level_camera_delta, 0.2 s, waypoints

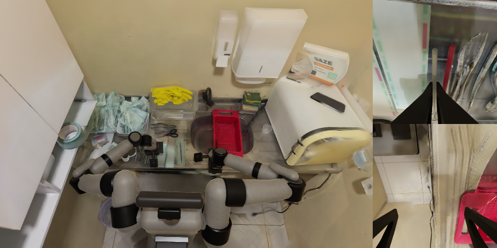R 169 1039 454, 2 100 2, 4 -2 100, 89. L -159 1097 553, -1 99 15, -100 0 -7, 5. Camera 1111, 2 82 57, 100 -2 0

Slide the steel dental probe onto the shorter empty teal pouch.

L500495499498501499495
